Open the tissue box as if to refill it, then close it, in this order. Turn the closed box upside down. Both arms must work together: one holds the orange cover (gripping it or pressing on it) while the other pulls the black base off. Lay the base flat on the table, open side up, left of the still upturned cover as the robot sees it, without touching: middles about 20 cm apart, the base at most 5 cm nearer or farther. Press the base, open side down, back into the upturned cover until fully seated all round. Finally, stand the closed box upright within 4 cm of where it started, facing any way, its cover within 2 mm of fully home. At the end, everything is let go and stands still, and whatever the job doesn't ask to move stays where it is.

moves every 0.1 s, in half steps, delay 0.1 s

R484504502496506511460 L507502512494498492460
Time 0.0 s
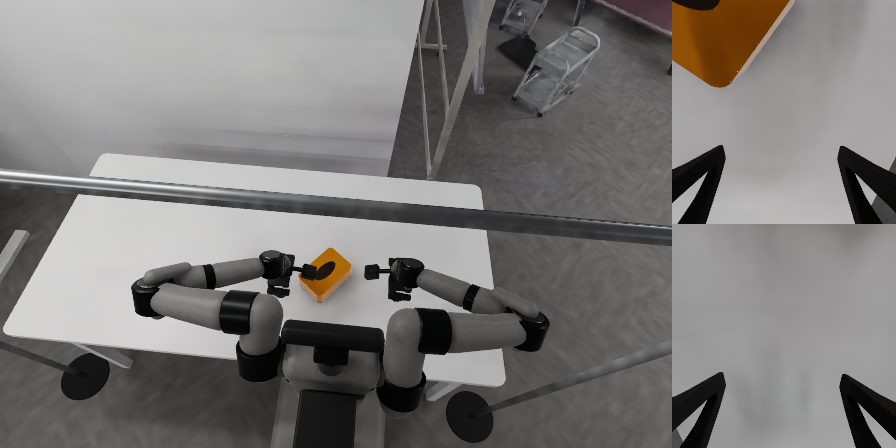C558 R550789368500600501508499600089e601702310 L459792371499600496493496400089e401703327

R468508501493512520460 L510506523485496484460
R445516504488522537460 L512512546475492474460
R428526501483530548460 L520520550468490467460
R422528503481532552460e500540517 L528520557466490461460
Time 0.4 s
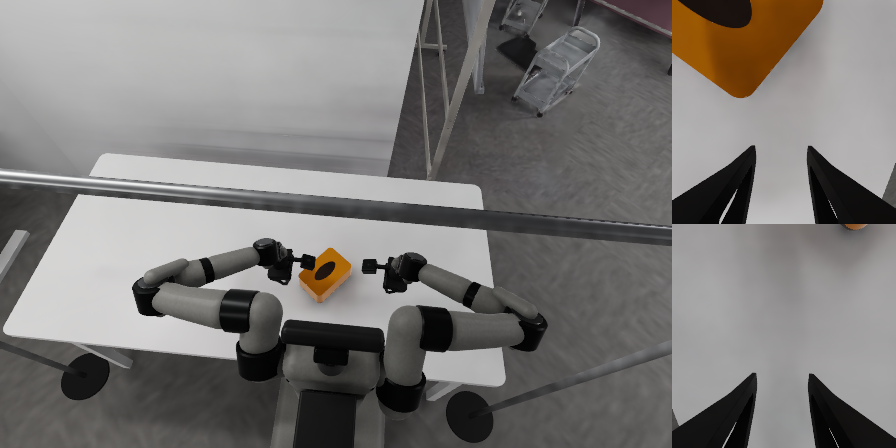C558 R543790369481598496519508598032e601706311 L462793378513598485495485401032e401706329

R420528500480530553475e498538514 L531520552463492460475
R422522509483532550500 L530520553464490462495
R421520512484532549500 L534518552464490459500
R421524505481532552500 L537518552464492459500
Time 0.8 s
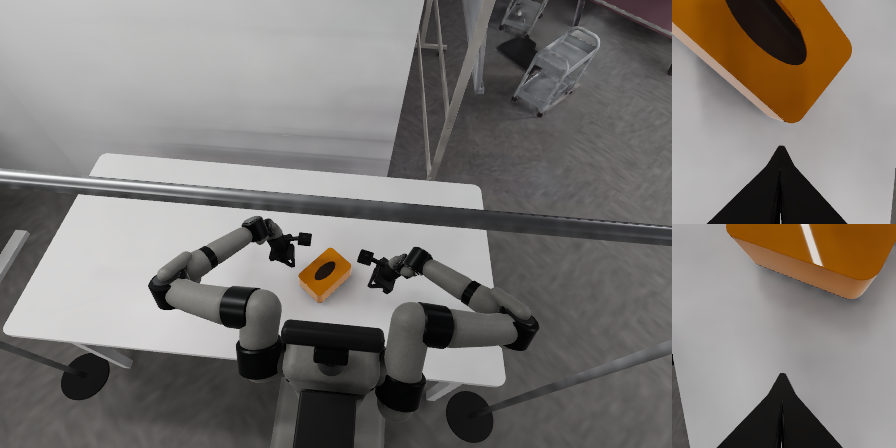C558 R527794371447584492534530589000e601716314 L467796390540585465495464407000e405717337

R422522506481532552500 L535518554464492459500e557568552
R433520508485528544500 L535516544468494464500e560554550
R444516505488524537500 L532510539474494469500
R459510506490518527500 L526500531483496478500
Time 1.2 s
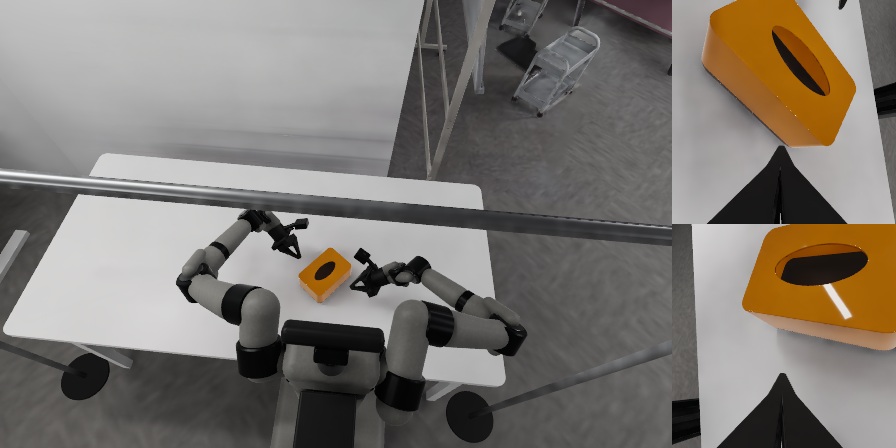C558 R513798371421561496537552577000e600728313 L472799400562562451489446417000e415729345

R472508506494512519500 L518502521488498484500
R486504505497508510500 L510506507492500493500
R495500504 L504506499e512496509
R499498506 Le505490506
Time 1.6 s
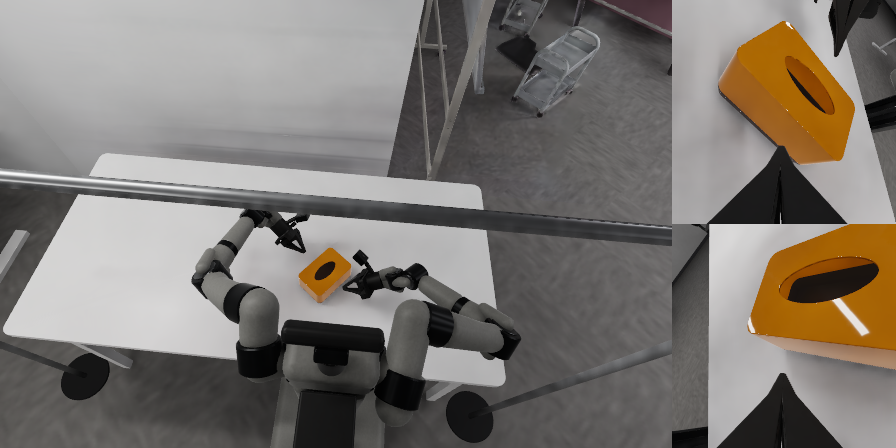C558 R508800371415552499536559572000e599733313 L475799404568553449485442420000e421733350

R499498506
R501498504
R501498504
R501498504
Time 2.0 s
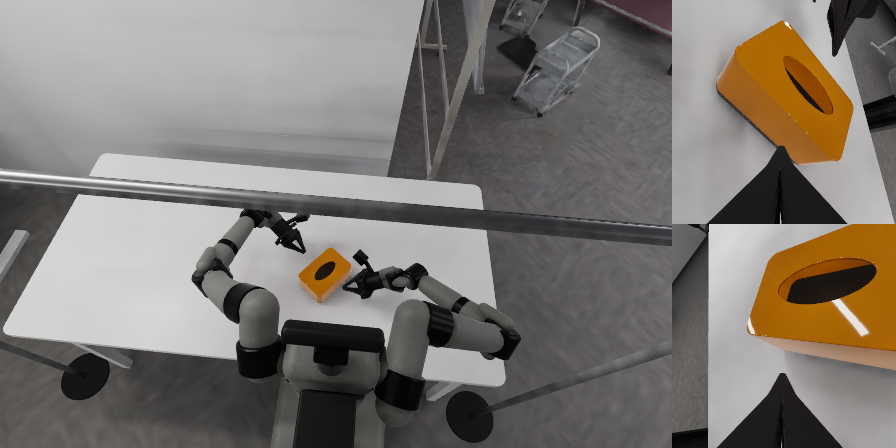C558 R508799372415552500536559572000e599733313 L475799404568553449484442420000e421732350

hold
hold
hold
R500506503 L508510491
R501514504 L518520481
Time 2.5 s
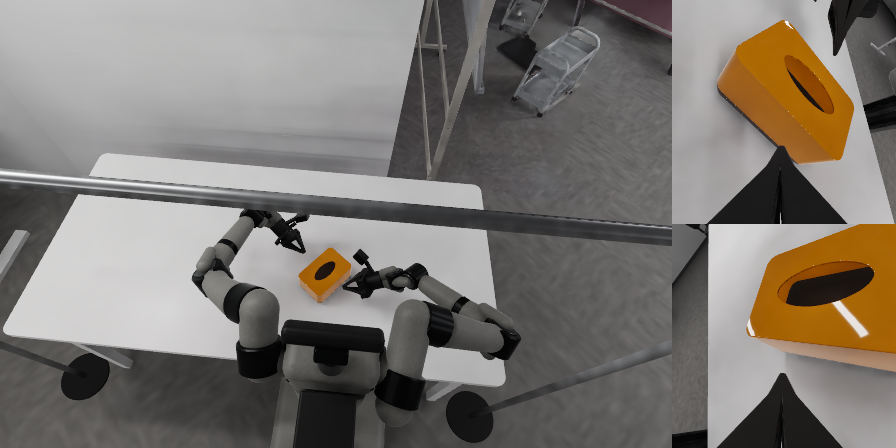C558 R508799372415552501536559572000e599734313 L475799404568553449485442420000e421732350

R493538508 L522542479
R486558511 L522558479
R479552508 L517554482e518516504
R476532508 L515538484e514504505
